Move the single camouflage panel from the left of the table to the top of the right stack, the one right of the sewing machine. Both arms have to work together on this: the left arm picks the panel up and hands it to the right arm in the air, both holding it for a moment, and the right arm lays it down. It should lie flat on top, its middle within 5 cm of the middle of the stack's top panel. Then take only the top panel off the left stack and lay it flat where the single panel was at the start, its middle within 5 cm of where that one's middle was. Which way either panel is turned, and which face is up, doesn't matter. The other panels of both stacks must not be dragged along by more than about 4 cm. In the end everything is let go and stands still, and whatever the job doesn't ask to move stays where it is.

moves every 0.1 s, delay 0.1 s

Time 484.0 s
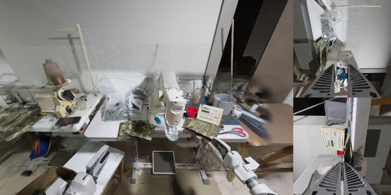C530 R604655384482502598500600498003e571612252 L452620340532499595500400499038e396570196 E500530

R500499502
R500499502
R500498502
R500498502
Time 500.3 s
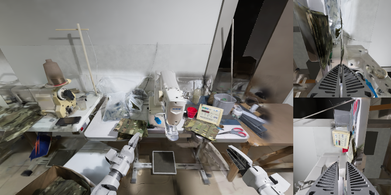C530 R609645358482501598501600499022e569612230 L483645386537498593500400498002e401597260 E500530

L488503498499500500498
L488503498
L488501498
L489501498500500499498
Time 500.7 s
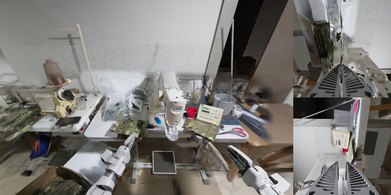C530 R609645358482501598501600499022e569612230 L476646386536499593500400499002e399595259 E500530

L489501498
L488502498500500500498
L487502499
L488503499500499500498
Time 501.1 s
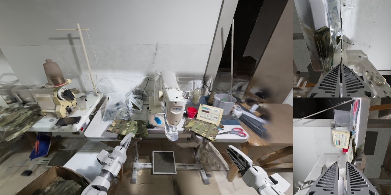C530 R609645358482501598501600499022e569612230 L471646386535498594499400498002e397593258 E500530

L488502499
L487502498
L487502498
L488503498499500500498
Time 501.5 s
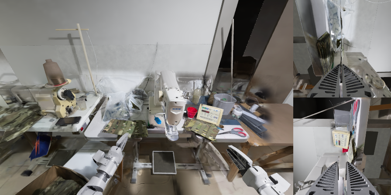C530 R609645358482501598501600499022e569612230 L465646387533498594499400498002e395592257 E500530

L488502499
L488501499500499500498
L488501498
L488503498
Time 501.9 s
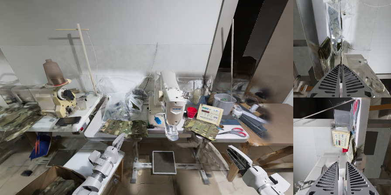C530 R609645358482501598501600499022e569612230 L459647387532498595500400498002e393590257 E500530

L488502499
L488502499499500499498
L487502499
L488502498500500500498
